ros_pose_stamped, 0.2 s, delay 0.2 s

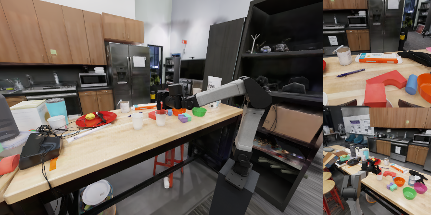R 462 91 141, 93 -33 -14, -33 -94 -1, 74. Camera -53 586 389, 68 -64 -34, -68 -73 2
pose: {position: {x: 0.4615, y: 0.0912, z: 0.1413}, orientation: {x: 0.743, y: -0.133, z: 0.647, w: 0.106}}
gripper: {position: 0.0739}

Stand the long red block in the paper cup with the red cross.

pose: {position: {x: 0.4755, y: 0.0898, z: 0.1328}, orientation: {x: 0.743, y: -0.117, z: 0.650, w: 0.108}}
gripper: {position: 0.0663}
